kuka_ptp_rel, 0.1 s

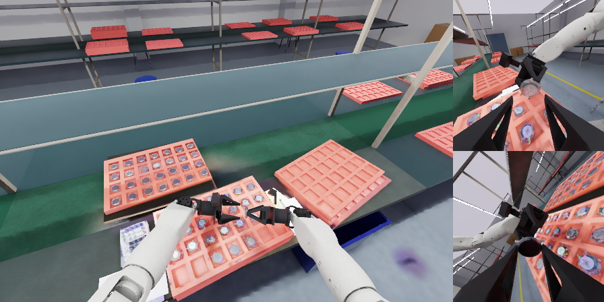R joints -19 -14 20 53 -33 -32 79, 586 -42 221, 7 100 6, 57 0 -82, 42. L joints 27 15 -32 -49 23 -30 79, 594 4 223, -7 -100 -5, -99 8 -14, 56. Torso joints -55. Base. Camera 157 60 948, 74 -1 -68, -1 -100 1

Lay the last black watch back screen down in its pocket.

R: GRIP(31.1)
L: PTP_REL {A1 0.00, A2 -0.02, A3 -0.05, A4 0.00, A5 -0.17, A6 0.00, A7 -0.20}
L: GRIP(57.7)
